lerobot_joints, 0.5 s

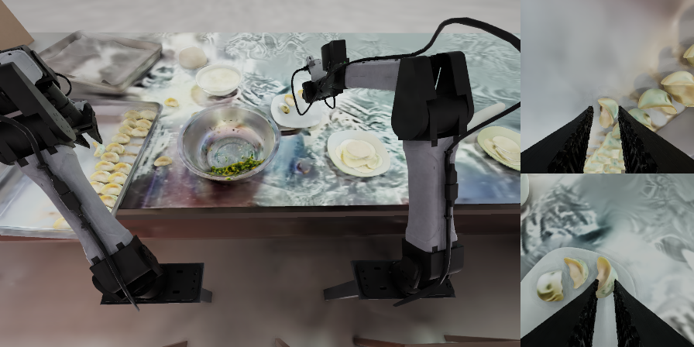R joints 12 137 106 -16 -6 -6, 601 -136 45, 64 23 -73, 34 -94 0, 22. L joints 35 142 127 -76 0 12, 390 553 35, -1 -1 -100, 38 -92 0, 36. Camera -59 51 541, 54 -2 -84, -2 -100 1
{"right_j1.pos": 11.8, "right_j2.pos": 137.0, "right_j3.pos": 105.5, "right_j4.pos": -15.8, "right_j5.pos": -5.8, "right_j6.pos": -6.0, "right_grip.pos": 23, "left_j1.pos": 34.7, "left_j2.pos": 141.5, "left_j3.pos": 126.7, "left_j4.pos": -75.7, "left_j5.pos": 0.1, "left_j6.pos": 11.9, "left_grip.pos": 38}

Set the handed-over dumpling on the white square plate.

{"right_j1.pos": 12.9, "right_j2.pos": 137.9, "right_j3.pos": 102.5, "right_j4.pos": -9.3, "right_j5.pos": -4.3, "right_j6.pos": -3.9, "right_grip.pos": 23, "left_j1.pos": 34.3, "left_j2.pos": 141.3, "left_j3.pos": 121.8, "left_j4.pos": -70.7, "left_j5.pos": -0.2, "left_j6.pos": 11.5, "left_grip.pos": 39}
